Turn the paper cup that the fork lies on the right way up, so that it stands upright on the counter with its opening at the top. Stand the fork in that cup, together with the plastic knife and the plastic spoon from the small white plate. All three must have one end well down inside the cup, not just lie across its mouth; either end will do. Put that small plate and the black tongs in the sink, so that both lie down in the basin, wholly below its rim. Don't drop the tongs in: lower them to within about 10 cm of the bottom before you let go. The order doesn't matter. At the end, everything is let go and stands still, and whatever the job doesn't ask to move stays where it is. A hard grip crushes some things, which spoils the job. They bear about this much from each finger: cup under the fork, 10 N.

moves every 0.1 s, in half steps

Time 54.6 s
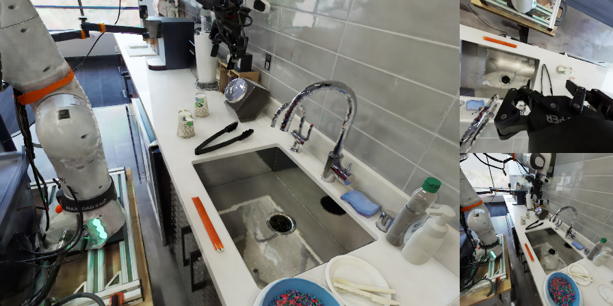C534 R493561462477597504441483579088e414488387

R498532515499498497500
R498562529499498495500
R495612553499496490500
R494648568498494487500
R493672577497494485500
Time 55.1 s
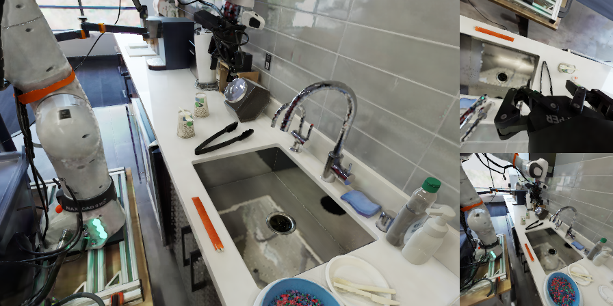C534 R493577470481598504438485577088e416488390

R493678577496494484500
R495678578494494483500
R497674579496494484500
R498672580497494482500
R499672582498496483500
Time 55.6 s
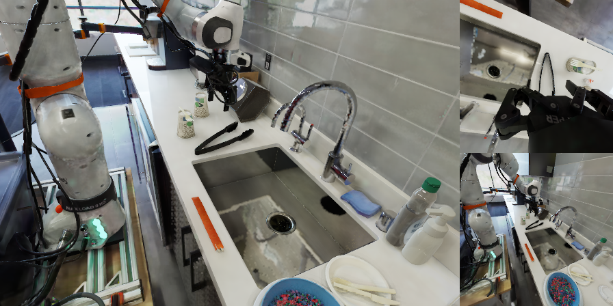C534 R491610484492600501433494574088e428492401

R499664578497496485500
R498654575498496487500
R502618561499498490500
R506582550500500493500
R512540535500500493500
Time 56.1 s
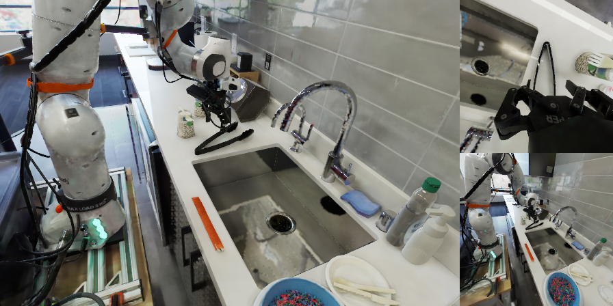C534 R489636495498600500430499571088e441499413

R515512522
R515498513
R513494510
R512494507
R510496506
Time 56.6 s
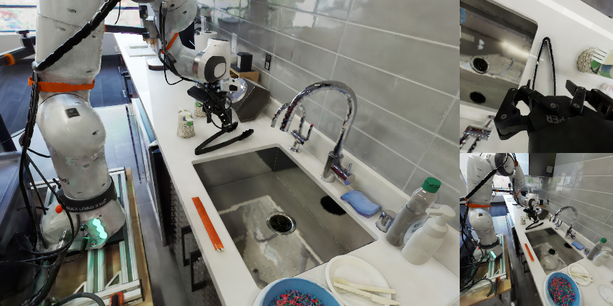C534 R490637496500600500430500571088e442500415

R506498506
R502498504
hold
hold
hold
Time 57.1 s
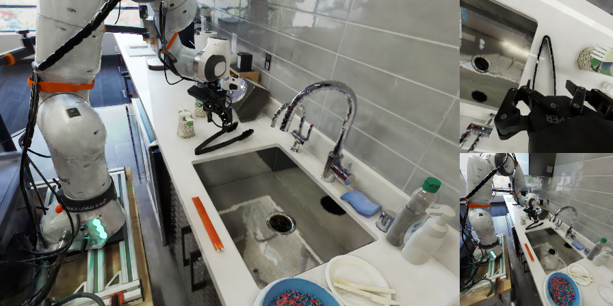C534 R490636497501600500430501572088e442501416

hold
R500528500
R497552501
R499550502501502503500
R498558503
R500554504
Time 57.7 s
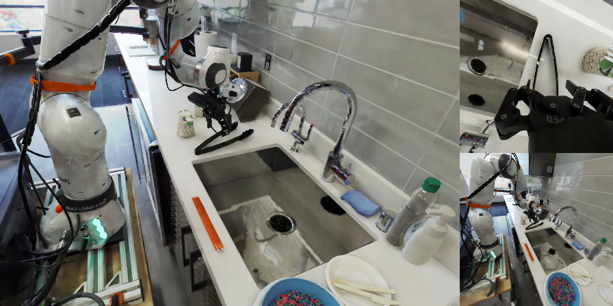C534 R490644496500600499431501572088e445503418

R501548505
R500538507
R500532507
R501526505
R501522505
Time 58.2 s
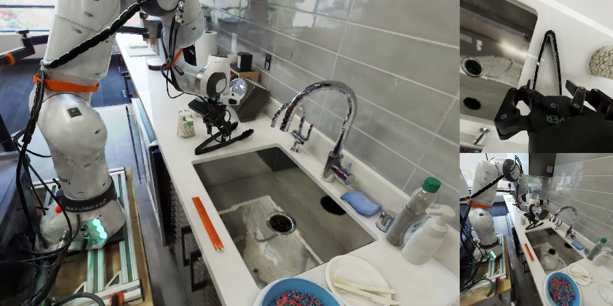C534 R490651497499600499431500572088e448507421

R502520504
R502520504
R502520504
R500520504
R500514504
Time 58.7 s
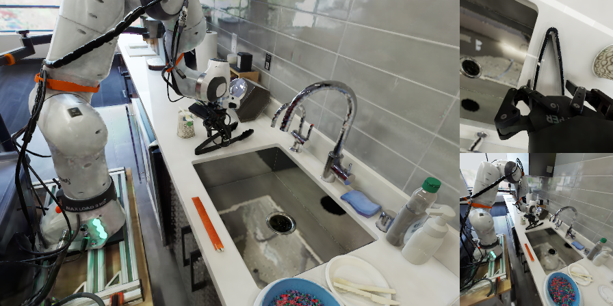C534 R490655497499600499431500572088e450509423

R500508504
R501502505
R502498504
R501498503501500498460
R500498500501500498460
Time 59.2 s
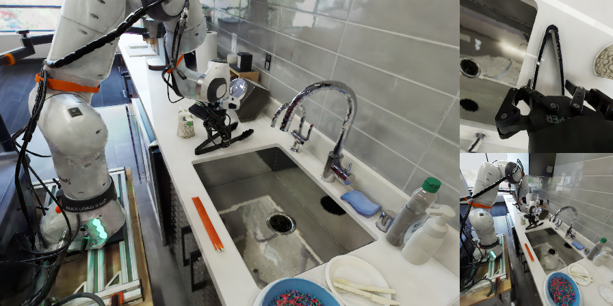C534 R490655497500600500431500572082e450509424

R498500499500500500460
R498500499500500500460
R498500496500500500460
R498500496500500500460
R496502495499500502460
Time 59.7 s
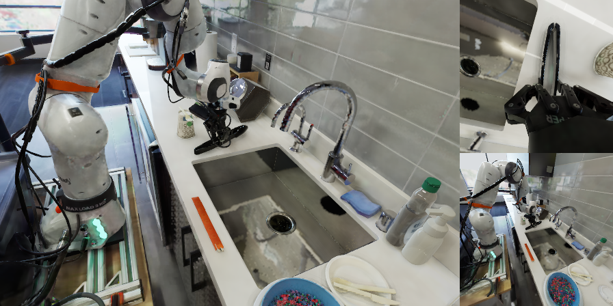C534 R491655498500600500431500573039e450509424

R493502496499498502460
R493502496499498502462
R493502496499498502462
R493502496499498502462
R494502494
R494502494
R494502494
R494502494
R494502494
R494502494
R494502494
R494502494
R494502494
R494502494
R494502494
R494502494
R503476474
R512452454
R530436416499520502490
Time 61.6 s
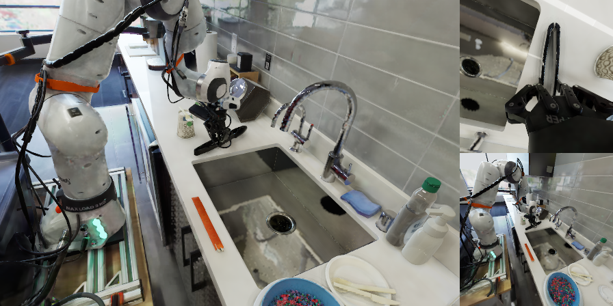C534 R491654495500600499431500573038e449508422

R547422386500542500490
R557426369500564500490
R558436358501580498490
R555446356501590498490
R552454361501594498490
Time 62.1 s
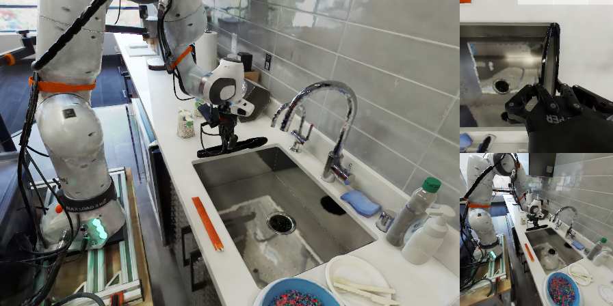C534 R502647470499600498465501594038e446500411

R551462370501592498490
R552468377502592497490
R543496400502578497490
R537522422505566496490
R526566455505544496490
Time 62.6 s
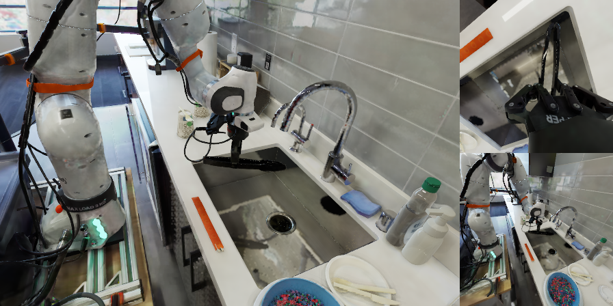C534 R510648448498600497512503599038e446499405

R519604479505530496490
R517634498505518496490
R519654506504514498490
R522662510504510498490
R529664514502508497490
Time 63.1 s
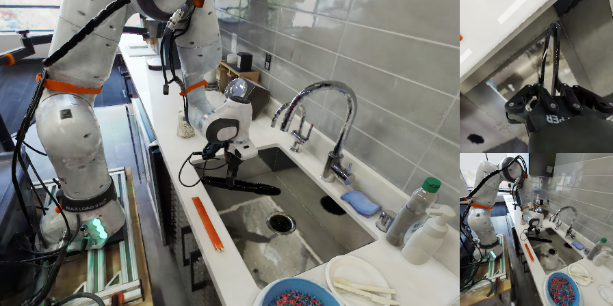C534 R507672445498600498519502598038e459510413

R535654515503508495490
R537646516503508495490
R537612516503508495490
R537582516503508495490
R537544516503506495490
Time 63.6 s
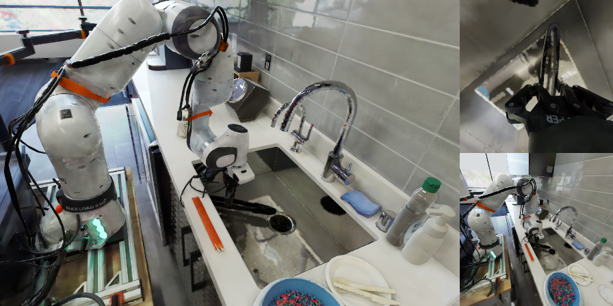C534 R507695445497600498520502598038e472528422

R537516516503506495490
R535500515503506495540
R528498511503506495540
R525498509503506495540
R523498508503506495540
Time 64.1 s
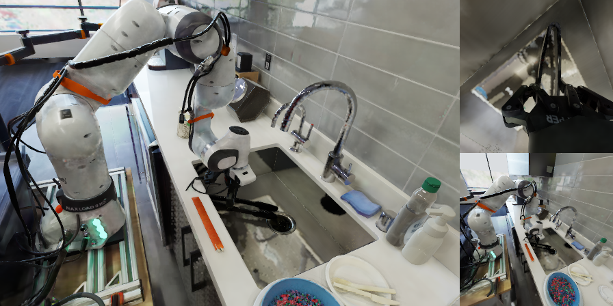C534 R509697446498600499521501598058e473531422

R521498507502504497534
R515500506501504498526
R508500502501502498517
R503502499500502500509
hold
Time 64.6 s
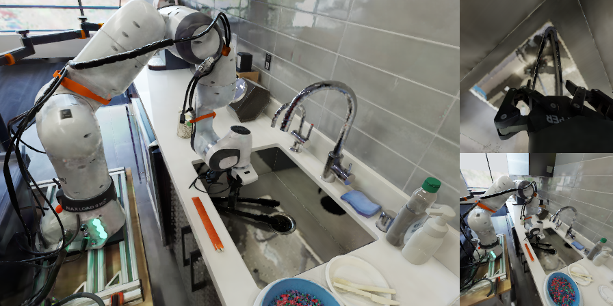C534 R512696447499600500522500597088e473531422

hold
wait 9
R499464502
R496428502
R492372507
R482322503
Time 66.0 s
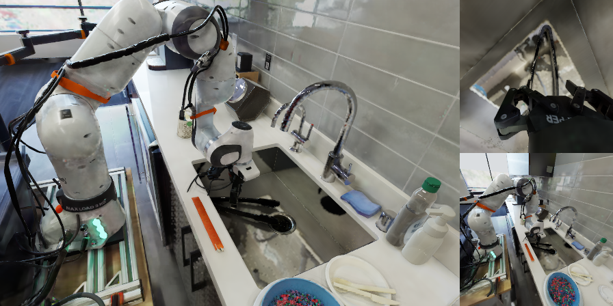C534 R514690449501600501523499597088e470526420

R469288501
R460270498
R452270496
R447276493
R438296499496506502500
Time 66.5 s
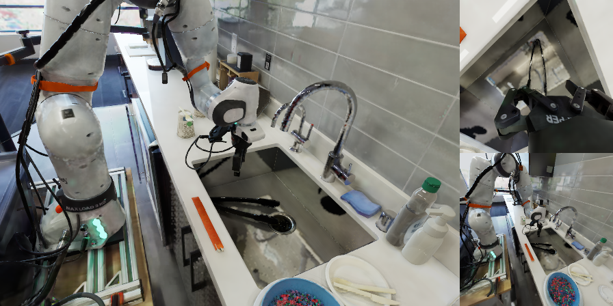C534 R514652452501600501523499597088e449502409

R433316508496510502500
R420346523496518502462
R412370537496524502462
R399400555496534502464
R389422570496542502473
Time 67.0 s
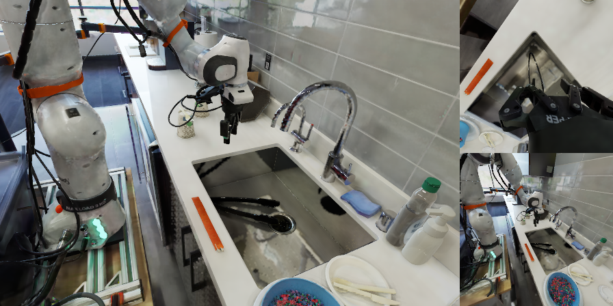C534 R502625462500600502539498592063e430491398

R376450588495552501483
R366472601495560501492
R360488611495566501500
R360494616495570501500
R373496614495568501500
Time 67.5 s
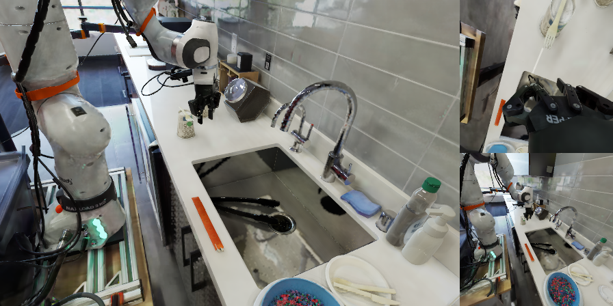C534 R477620484500600503572498569050e423490399

R386500610494564503500
R417504584492550502500
R445506561492536502500
R475506532493520500500
R493504512493510500500
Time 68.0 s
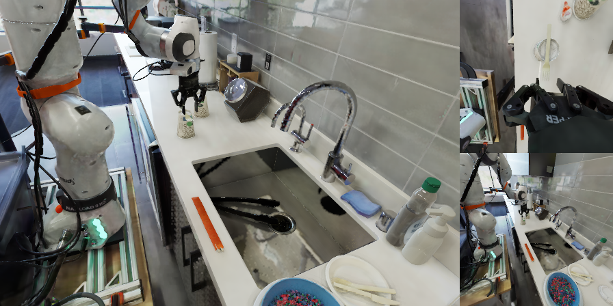C534 R463621499500600503588499547050e424492405

R499502502493504500500
R499500497493502500500
R499498495
R499498495
R498498496
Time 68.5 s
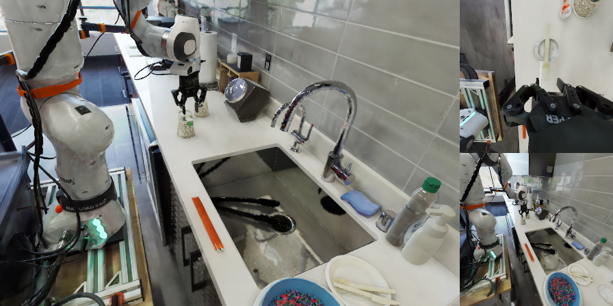C534 R463621499499600500589500545050e424492406

hold
hold
hold
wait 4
R499510506
R495518513501498498500
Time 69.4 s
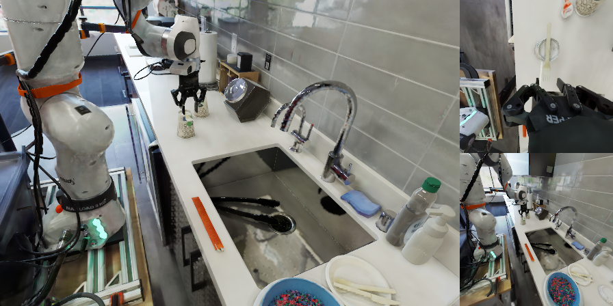C534 R462621499499600499589501546050e425492407

R491534520
R490542526503496499500
R493542528
R498540524
R501536519
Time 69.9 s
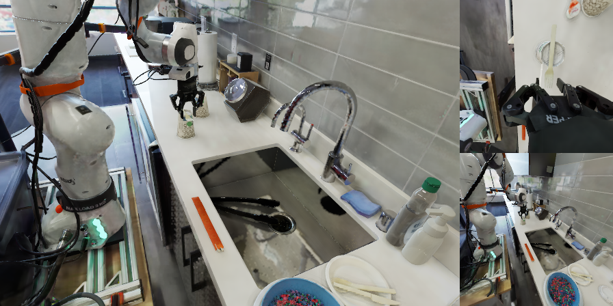C534 R460627501499600497588502547050e427494411

R503530515
R504522514
R505520512
R505518512
R504520509
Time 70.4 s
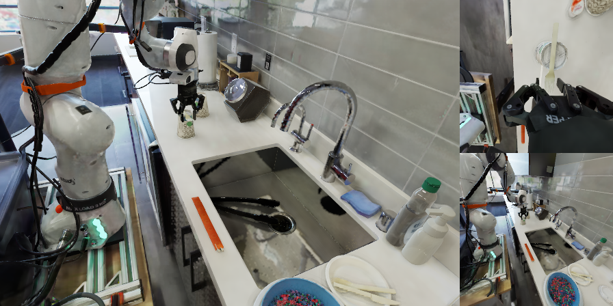C534 R460631502499600497588502547050e429495413

R504518509
R504518509
R505512507
R505508507
R505504507
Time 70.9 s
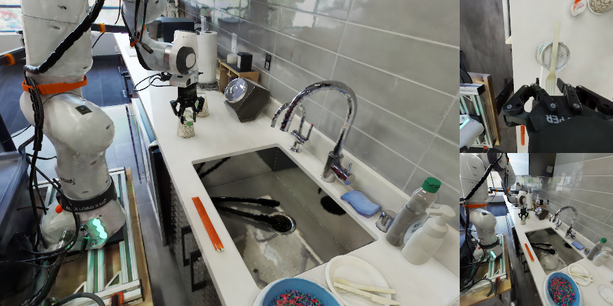C534 R460634502499600497588502547050e430496415

R505502507
R505502507505500499460
R504502505505500499460
R504504500503500499460
R502504497500500500461
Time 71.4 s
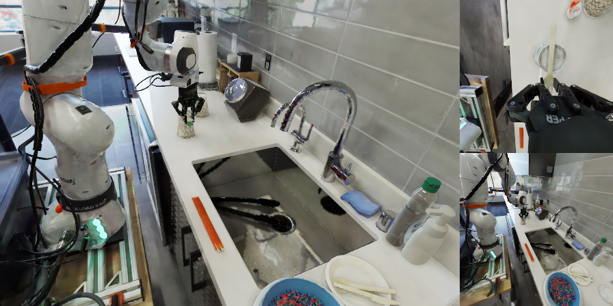C534 R461634503499600500588501547027e430496415

R500502496500500500470
R499502495500500500476
R499502495500500500476
R499502495500500500476
R499502495
R499500495
R499500495
R499500495
R499500495
R499500495
R499500495
R499500495
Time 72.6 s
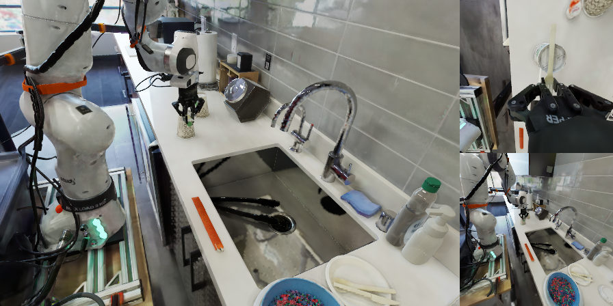C534 R461634503500600500588500547024e430496415

R498500496
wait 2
R504474500
R509446500500498500490
R555448504499490502490
R599452508499482502490
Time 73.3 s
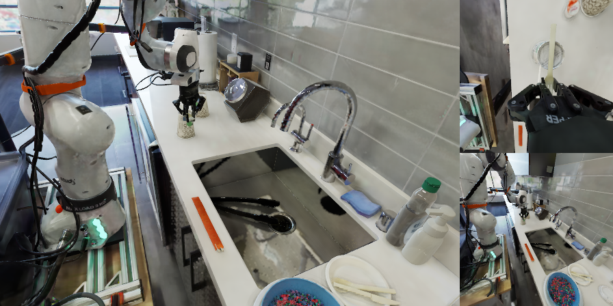C534 R464631502501600500587499549024e430496413

R639468515499476502490
R659484520500474504490
R664500527500472504490
R665510534497472505490
R663514538497470505490
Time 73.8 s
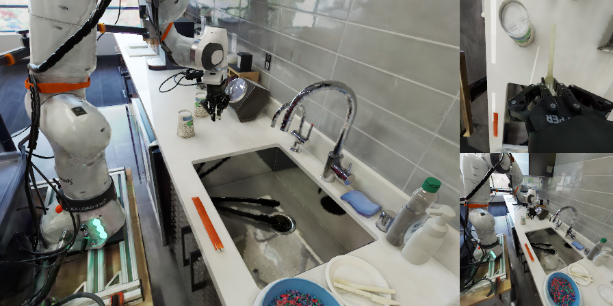C534 R492628501502600501579498561024e438499415

R665512541497470505490
R651528538498472503490
R636542536498476503490
R598580531498482503490
R565612528498486503490
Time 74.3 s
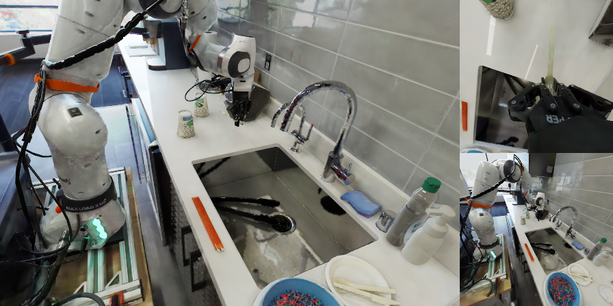C534 R514636503500600500571500571024e451509422

R538620526498490503490
R528614528502494501490
R525582528
R526554527
R526526527
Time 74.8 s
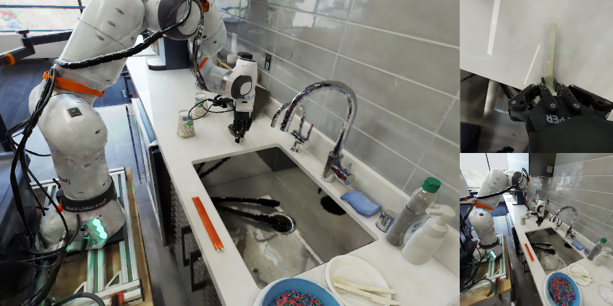C534 R515656504498600499569502572024e458520429

R526510524
R524500523
R522498522
R521498519502496497514
R521498519501496498512
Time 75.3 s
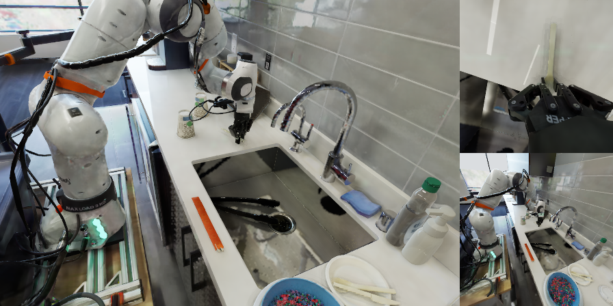C534 R516656504498600499569502572027e459521429

R521498519501496498512
R521498519501496498506
R517500514
R511500509
R505500503
